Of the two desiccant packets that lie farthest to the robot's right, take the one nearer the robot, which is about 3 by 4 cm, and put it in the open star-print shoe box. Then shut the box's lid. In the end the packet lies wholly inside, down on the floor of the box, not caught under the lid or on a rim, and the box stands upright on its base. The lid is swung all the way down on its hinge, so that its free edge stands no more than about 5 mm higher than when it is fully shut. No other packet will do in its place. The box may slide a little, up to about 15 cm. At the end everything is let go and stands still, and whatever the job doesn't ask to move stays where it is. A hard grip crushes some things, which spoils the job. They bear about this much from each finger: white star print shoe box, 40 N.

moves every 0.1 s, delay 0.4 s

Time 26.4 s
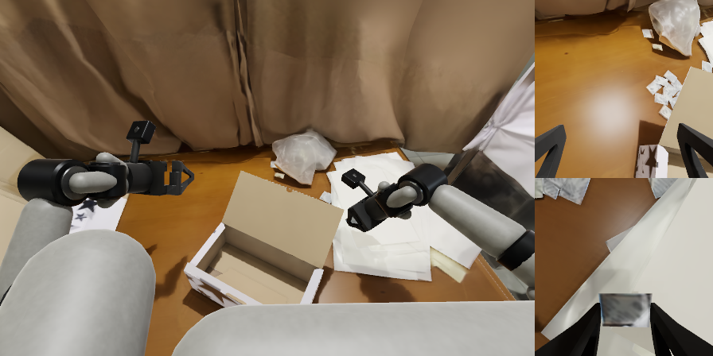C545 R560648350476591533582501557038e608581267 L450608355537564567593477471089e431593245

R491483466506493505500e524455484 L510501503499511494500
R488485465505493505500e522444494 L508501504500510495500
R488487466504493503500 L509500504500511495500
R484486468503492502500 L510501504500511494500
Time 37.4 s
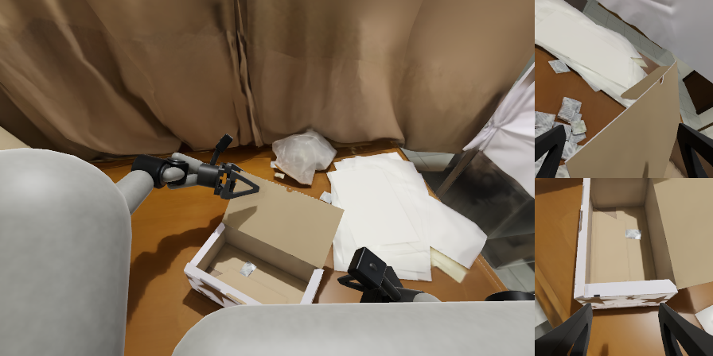C545 R531622293432562541552500586052e621533253 L496623361596527497513444418089e433576279

L482486477508502502500
L482490476509502502500
L482493474509502503500
L483497472509503503500
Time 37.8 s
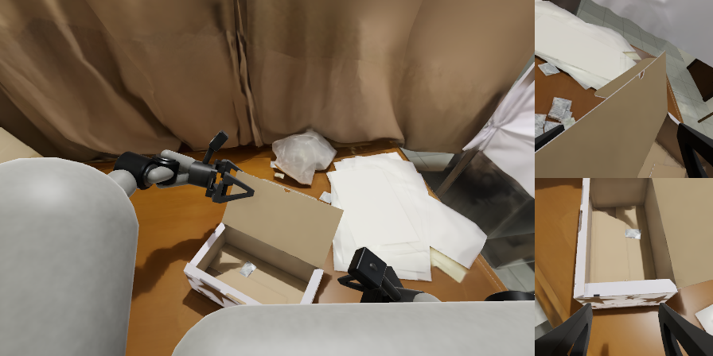C545 R531622293432562541552500586052e621533253 L493616353595530495510453412089e424572271

L483499472509503503500
L483503472509504503500
L483506472510504504500
L483510473511504504500
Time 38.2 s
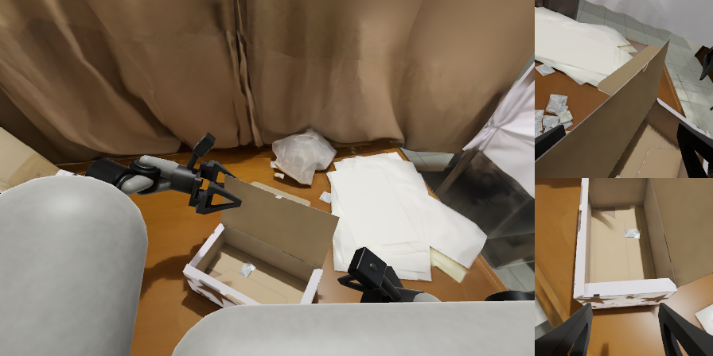C545 R531622293432562541552500586052e621533253 L487611343594533496508465407089e416565262

L484512474510505504500
L484515475510505504500
L485516476511505505500
L486518477510505505500
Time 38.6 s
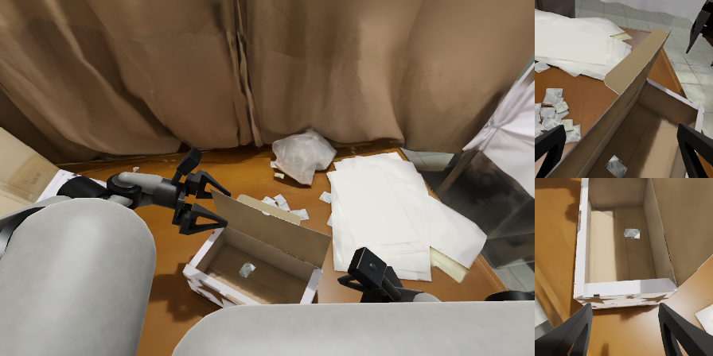C545 R531622293432562541552500586052e621533253 L481612332593538496504480402089e411556255

L486519478510506504500
L487522480507504504500
L487525481503502505500
L493514489
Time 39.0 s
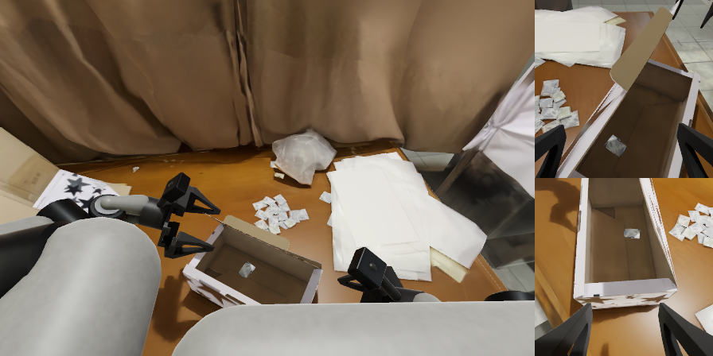C545 R531622293432562541552500586052e621533253 L475618323590544497499496400089e409548253

L494513492501500502500
L494514494501500502500
L494517492500500503500
L497509495
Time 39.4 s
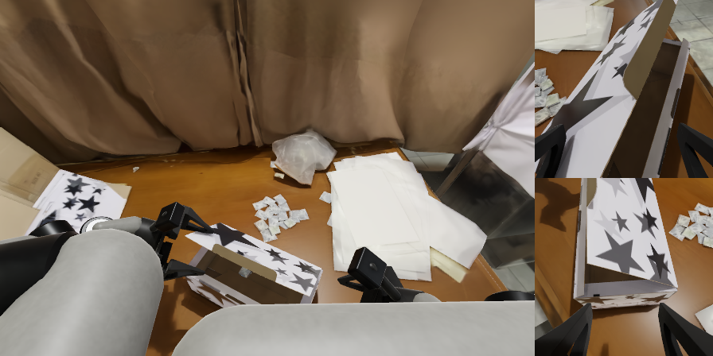C545 R531622293432562541552500586052e621533253 L471626316587549496494504400089e409547252

L498507498
L497508499501500501500
L497510497500500502500
L498508498
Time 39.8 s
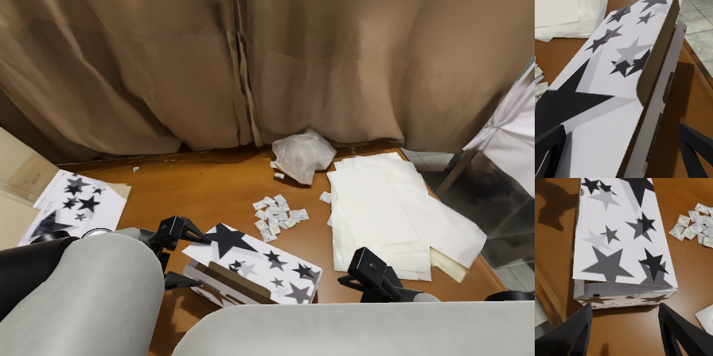C545 R531622293432562541552500586052e621533253 L470632313586552496493504400089e409549251

L498507500
L498508499500499502500
L498508498
L498504500
